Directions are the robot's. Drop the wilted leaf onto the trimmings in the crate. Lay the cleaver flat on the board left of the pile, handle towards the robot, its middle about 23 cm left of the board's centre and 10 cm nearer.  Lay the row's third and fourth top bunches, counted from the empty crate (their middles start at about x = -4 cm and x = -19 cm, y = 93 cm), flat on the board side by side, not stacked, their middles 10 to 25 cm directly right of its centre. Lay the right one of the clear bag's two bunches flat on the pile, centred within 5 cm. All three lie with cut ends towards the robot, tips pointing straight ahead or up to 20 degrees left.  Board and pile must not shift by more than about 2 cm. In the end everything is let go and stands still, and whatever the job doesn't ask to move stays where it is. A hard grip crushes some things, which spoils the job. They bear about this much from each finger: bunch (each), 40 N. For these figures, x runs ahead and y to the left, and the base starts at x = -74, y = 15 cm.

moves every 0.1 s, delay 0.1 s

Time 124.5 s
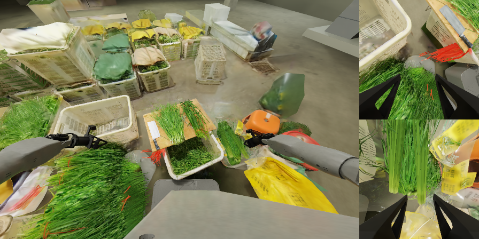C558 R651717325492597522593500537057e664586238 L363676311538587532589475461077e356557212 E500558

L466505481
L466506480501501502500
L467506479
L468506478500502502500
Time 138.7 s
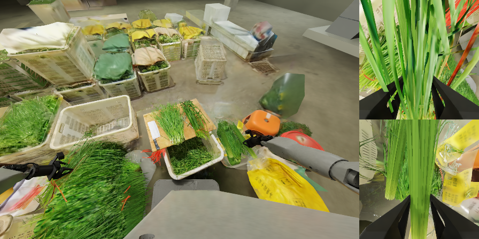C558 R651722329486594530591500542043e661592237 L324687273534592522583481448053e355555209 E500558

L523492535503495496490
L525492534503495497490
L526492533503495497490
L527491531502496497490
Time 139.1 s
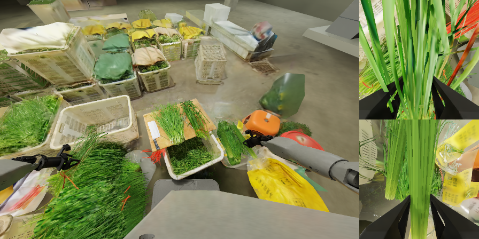C558 R651722329486594530591500542043e661592237 L332684285535590527587480454053e355555210 E500558

L528490531502497497490
L528490531502497497490
L529490530502497497490
L532491528502498498490
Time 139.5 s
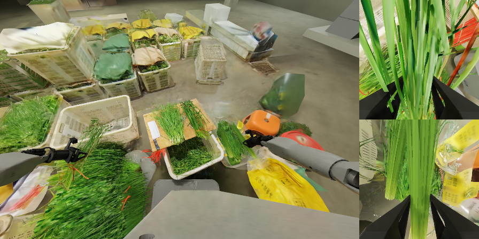C558 R651722329486594530591500542043e661592237 L341681295535589530589479459053e355555210 E500558

L534492527502498498490
L535492526501499497490
L535492525
L536492526501499498490
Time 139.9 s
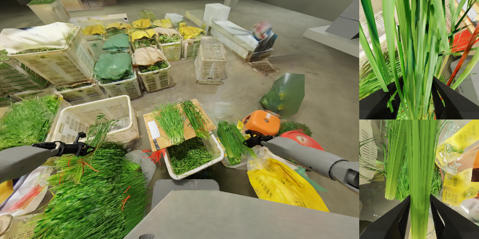C558 R651722329486594530591500542043e661592237 L353678303536588531589478460053e355555211 E500558

L537493525
L541493524501500497490
L541493524501500497490
L541493524
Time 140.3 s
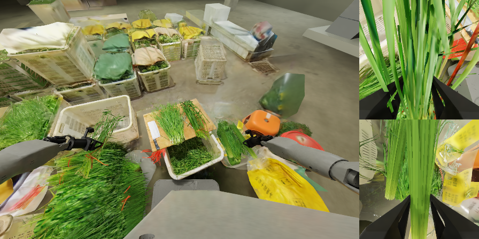C558 R651722329486594530591500542043e661592237 L365677311535588531590478463053e356557213 E500558

L541493524
L540492524501500497490
L541492524500500497490
L541492524
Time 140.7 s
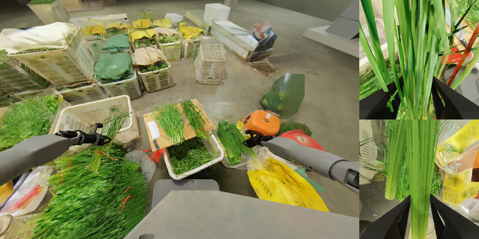C558 R651722329486594530591500542043e661592237 L377675318535589530590477464053e356560215 E500558

L542492525
L543491525501500497490
L543491524501500497490
L543491524501500497490
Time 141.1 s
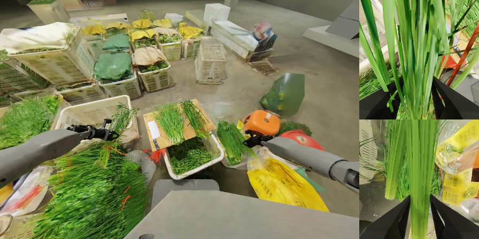C558 R651722329486594530591500542043e661592237 L389673325535589530591477465053e357566218 E500558

L543491524501500497490e506526509
L543491524501500497490e508527510
L545495520e508528511
L547502513499500497490
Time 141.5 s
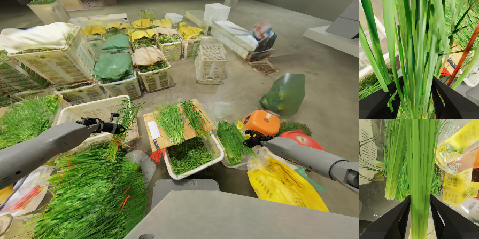C558 R651722329486594530591500542043e661592237 L400668335533589533592478467053e359573222 E500558

L549501513499501496490
L548495518500501496490
L546489523501500497490
L546487523502499497490
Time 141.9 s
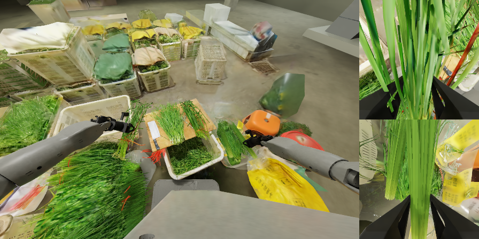C558 R651722329486594530591500542043e661592237 L415671338535589529592475469053e363582227 E500558

L545489522502499497490
L547491519501500497490
L547492518500500497490e513517523
L548491519501500496490e513514524
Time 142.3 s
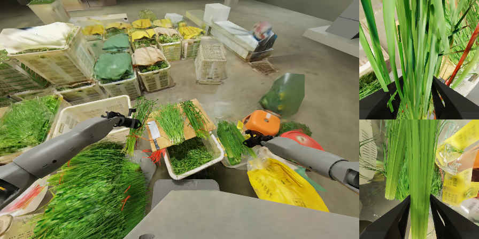C558 R651722329486594530591500542043e661592237 L428671344533590530593475472053e368590233 E500558

L549487521502500497490
L546485524503499498490
L548488519501499496490
L551492514500500496490e517513525
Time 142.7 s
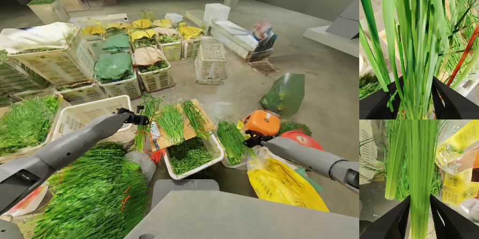C558 R651722329486594530591500542043e661592237 L441669350533589531593474475053e373595241 E500558

L550493514500500497490e516510527
L547488520502499498490
L546485523503498497490
L549487519502498496490
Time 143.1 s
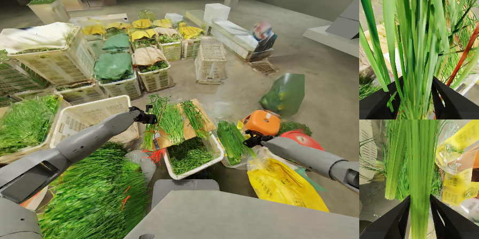C558 R651722329486594530591500542043e661592237 L455669354532590531594474478053e379600249 E500558

L550492513501499496490e520508527
L550494512501499497490e520505528
L548489516501498498490
L546486520502497498490
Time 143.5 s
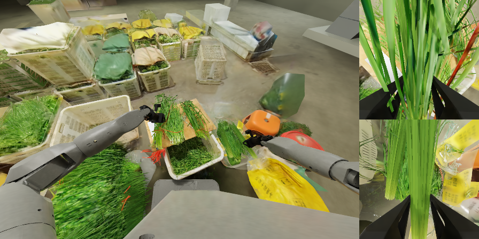C558 R651722329486594530591500542043e661592237 L469672357531590530595473483053e386604257 E500558

L550488516502498496490
L553492510501499496490e525507525
L551494509500499497490e525504526
L548490513501498498490
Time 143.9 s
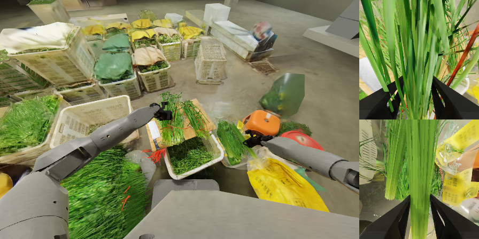C558 R651722329486594530591500542043e661592237 L484673359531591529595472487053e396608264 E500558

L549487517502497497490
L551489513502498497490
L552492509501499497490e529503524
L552493508500499497490e530501524
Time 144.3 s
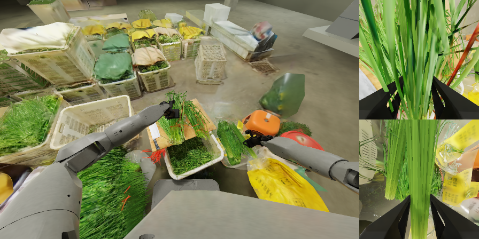C558 R651722329486594530591500542043e661592237 L498673364529590531596471493053e406611271 E500558

L548488512501498497490
L549486515502497497490
L551489512501498497490
L552491509500499497490
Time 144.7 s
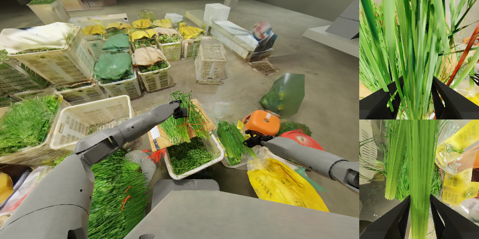C558 R651722329486594530591500542043e661592237 L512673368528591532596471498053e417613278 E500558

L552492507500499496490
L552492508501498497490e536500519
L550491509501498497490e536498519
L550488510501499497490
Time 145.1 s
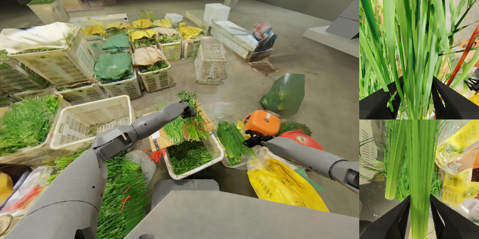C558 R651722329486594530591500542043e661592237 L527676369528591531595470503053e429614283 E500558

L551487511501498497490
L552489509501498497490
L553490507501499497490
L552494506500499498490
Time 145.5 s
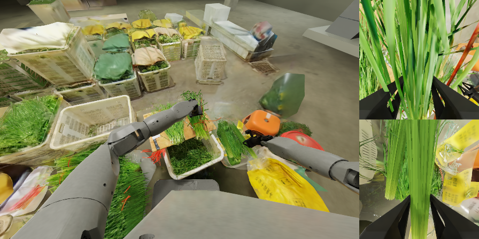C558 R651722329486594530591500542043e661592237 L541676373527591531595469508053e443615287 E500558

L550497507500498499490
L544506506499498500490
L539514504498498501490
L528522502498498502490
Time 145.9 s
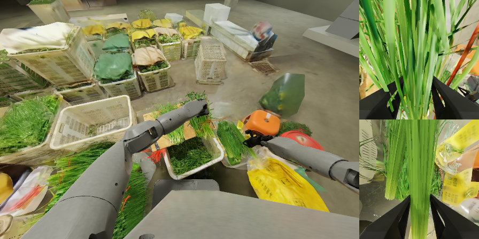C558 R651722329486594530591500542043e661592237 L553682376524593529595471514053e458615289 E500558

L521525500498499503490
L516524499497500503490
L514522498497500503490
L515516498498501502490
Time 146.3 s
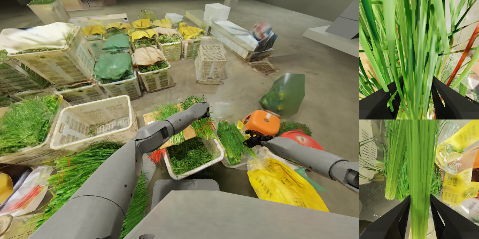C558 R651722329486594530591500542043e661592237 L553695377516595525596479520053e470615289 E500558

L517510497499501501490
L517507497499501501490
L515506497
L514504498500502501490
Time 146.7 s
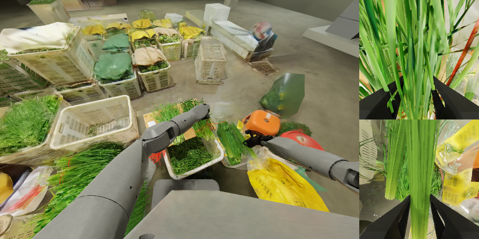C558 R651722329486594530591500542043e661592237 L555700376513596523596481522053e476615288 E500558

L512501499
L512500498500501500490
L512500499
L511503498500501501490
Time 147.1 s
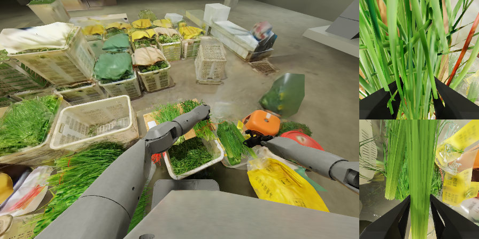C558 R651722329486594530591500542043e661592237 L555703376512597522596483523053e480614288 E500558

L511503498
L512499498
L511498498
L511497498
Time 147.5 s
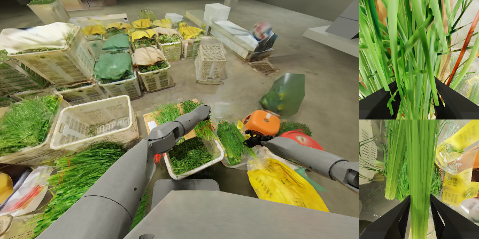C558 R651722329486594530591500542043e661592237 L555704377511597522596484524053e482614288 E500558

L510497498
L510497498
L510497498
L509497498
L508497498
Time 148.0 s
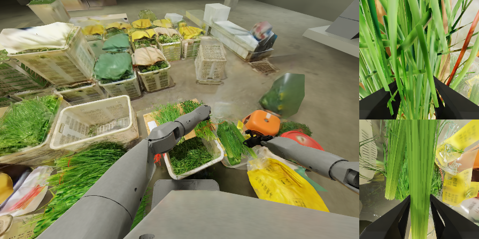C558 R651722329486594530591500542043e661592237 L556704376511597522596484522053e483614288 E500558

L505498500
L503499500
hold
hold
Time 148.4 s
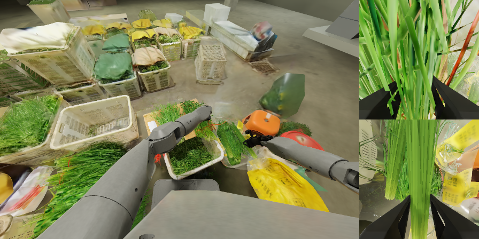C558 R651722329486594530591500542043e661592237 L557704376512597522596484522053e483614287 E500558

hold
R499493499 L500500501500500500526
R499484499500502500490 L500500501500500500526
R499471499 L500500501500500500518
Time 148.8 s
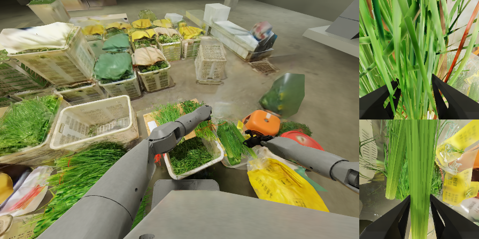C558 R649720328486595529591501542043e662590236 L558703376512597523596483522075e483614288 E500558

R502463500501503500490 L498503499
R502460501501503500490 L496507497
R501461500501503499490 L496507497
R499462498500503500490 L497495499500501499500
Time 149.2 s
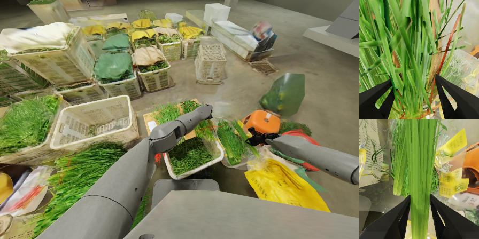C558 R650706328488595530593499538043e667582231 L559701377513596523596482521077e482613288 E500558

R496462498 L498486500502502498500
R497462500501502500490 L498475500503503496500
R496462501501503500490 L495469501504502495500
R491463501500503500490 L493467502504501495500
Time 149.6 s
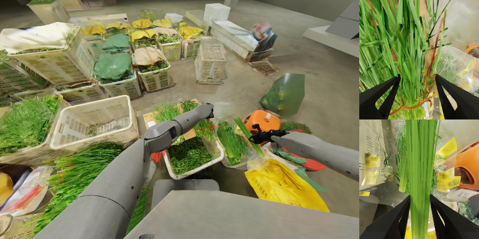C558 R648691327489595530594500534043e671573227 L561691376518595527596477515077e475614289 E500558

R487465501 L493467501504501495500
R481468504501502501490 L491468500504502495500
R477470506 L488468499504502494500
R472476506 L477475498503502496500
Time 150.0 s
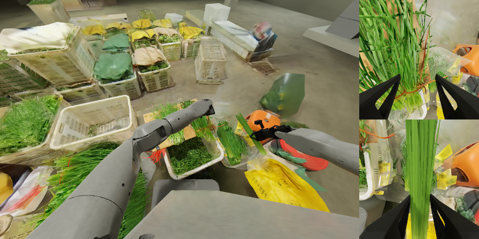C558 R641679328490595531595500531043e672568224 L559677376527591531594469510077e461614290 E500558

R468481507500500501490 L467481497503502498500
R464487509 L461492494502502500500
R463491510 L458500492500502501500
R458496510500499502490 L458505490500503501500
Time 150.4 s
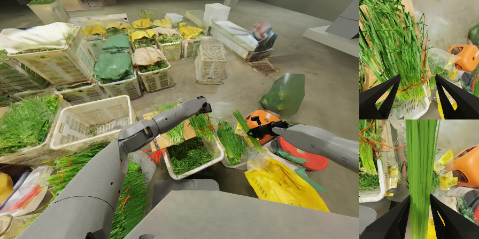C558 R630673330491595531595500530043e672569226 L548670374530589534594466505077e446614289 E500558

R457498510 L458505491
R459499511 L457505492500502501500
R459499511500499502490e491522515 L459503491500503501500
R459499511e490522515 L461502492
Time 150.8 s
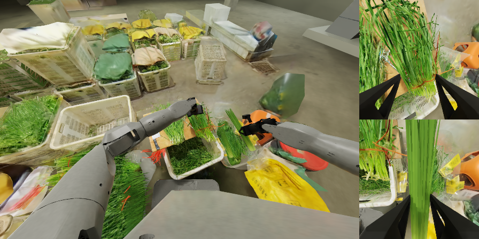C558 R615671335489595530595501530043e669575232 L533670371531589533594467502077e432613285 E500558

R459502509 L460502492500502501500
R459508502497499502490 L459504491500502501500e463491490
R457503506498498503490 L459503491501502501500e463490489
R458498512 L458502492501502502500
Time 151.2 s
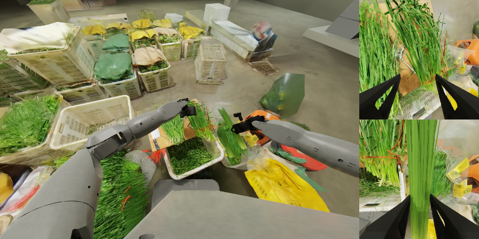C558 R601673337487595527595504530043e665582238 L518671367531589532595468498077e419611281 E500558

R459497513 L459501493501503501500
R459498512 L460500493
R457499510e486511525 L458501493501502501500
R458499510500499502490e485509526 L459502492501502502500
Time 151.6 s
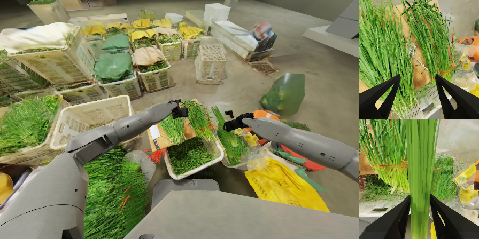C558 R587673341487595528595504531043e660588246 L504669365533589533594467494077e406607276 E500558

R459494514 L459504490500502502500
R460493517501499502490 L460503490500503501500
R459497514 L459503491
R460500511 L458503491500502502500
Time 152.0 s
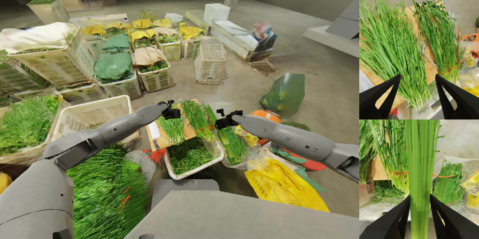C558 R572672345485595528595505532043e653592255 L490669362533589533594468490077e395603269 E500558

R460500510e481505527 L459504490501502502500
R459499510500499502490e481501529 L460503490501502501500
R460494515 L459503490500502501500
R459492518 L458503490500502501500
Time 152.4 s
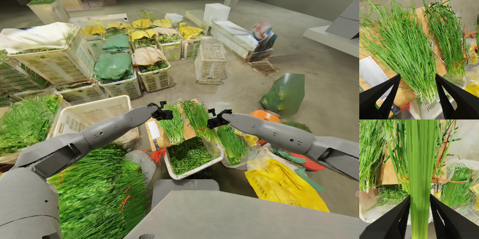C558 R557672347484595526594507532043e646595264 L476668359534588533594469486077e386598263 E500558

R459496514501499502490 L459502491500502501500
R459500509e477500528 L459503490500502502500
R460501509e477496530 L459503490500502502500
R460495514501499501490 L460503489500502501500
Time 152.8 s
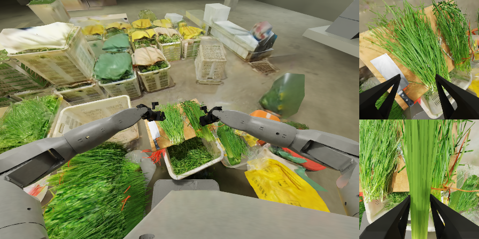C558 R543674349483595525594508533043e637598273 L461668356534588533594470482077e378592256 E500558

R458491518 L459503489500502501500
R459495514501500502490 L458504489501502502500
R459499510e472494527 L459503490501502502500
R459500508499499501490e472491528 L460503489500502501500
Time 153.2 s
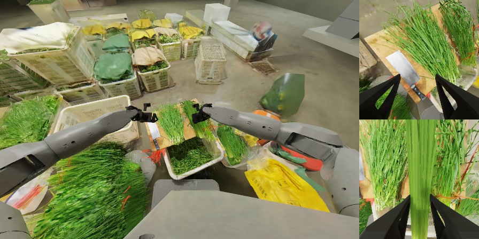C558 R529672355482595526594509532043e626598282 L447667353535587533593471477077e371586248 E500558

R459494514 L460503489500502501500
R458491518502499502490 L458503490500502501500
R458495513 L458503490500502501500
R460500508e468497520 L457503490500501502500
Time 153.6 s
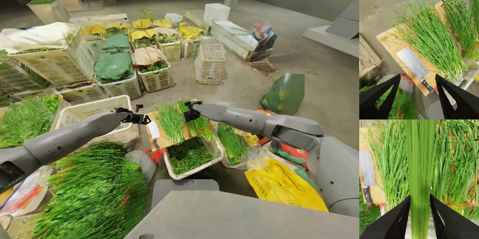C558 R515671359481595526594510533043e615596290 L434667349538587532591471472077e366580242 E500558

R460500508499500501490e467496519 L458503490500501502500
R459495512 L459502490500502501500
R458494513501499502490 L460503491501502501500
R458497510 L465502493
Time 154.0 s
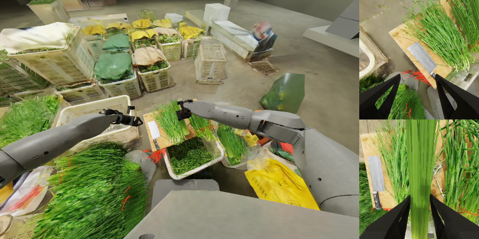C558 R500671363480595525594511533043e603597296 L420667345538587531591472468077e363575236 E500558

R460499508 L470501494501500501500
R460501508499499501490 L483502496
R459502509 L492503497
R467513508497500497490 L499503498
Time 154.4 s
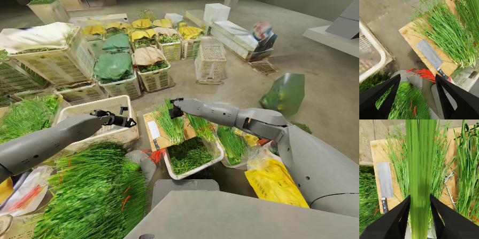C558 R487673366480595524594512533043e589598299 L411666344537587532591473469077e361573233 E500558

R474524505496501494490 L500503499
R484530500495501493490 L499503499
R491530496495501494490 L499503498
R496525496496500495490 L500503499e500497503
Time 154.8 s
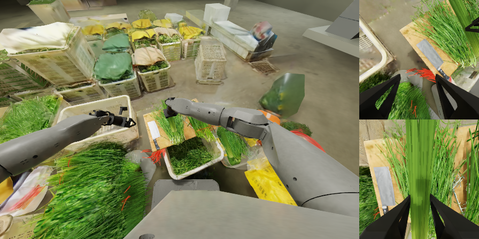C558 R480681369488597520595506531043e575600301 L411666344537587532591473469077e361572233 E500558

R498522497496500495490 L500502499e500496503
R499519498497500496490 L500497503
R499514500498501497490 L500491509
R496510499498500498490 L500499502
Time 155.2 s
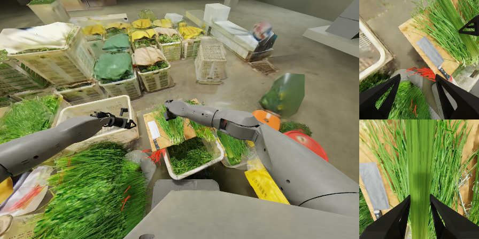C558 R482689368494599515596501529043e568602299 L412666345537587533591474468077e361572233 E500558

R495508497 L500506495
R496508496498499499490 L500505496
R499509497 L500502499
R499510498498500498490
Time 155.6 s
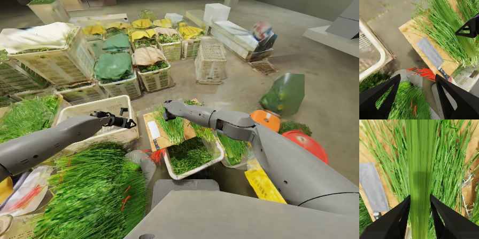C558 R481691368495599513595501530043e565602299 L412668343537587532591473468077e361572234 E500558

R499510497
R496507497
R497504497
R497504496
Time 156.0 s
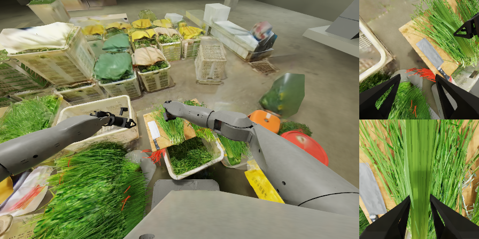C558 R481692368497599512596499529042e563602299 L412667344537587532591473468077e361572234 E500558

R497504496
R498504496
R498503496
R498502497
R499502499
R499502499
R498501499
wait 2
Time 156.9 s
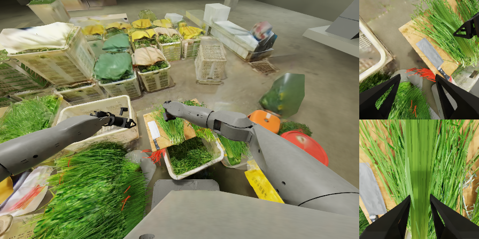C558 R481692368497599513595499530042e563602299 L412667343537587532591473468077e361572234 E500558

hold
R500501499499500500523
R500501500499500500523
R501501500500500500516
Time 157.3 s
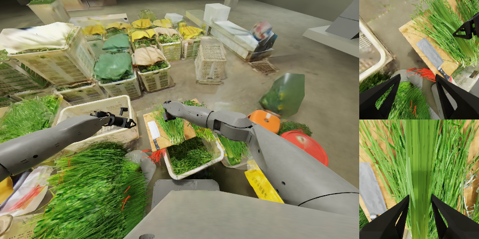C558 R480692368497599512595500530062e562602299 L412667343537587532591473468077e361572234 E500558

R502501501
R503501501
R502501501
hold
R501494501
R501487501501500502500
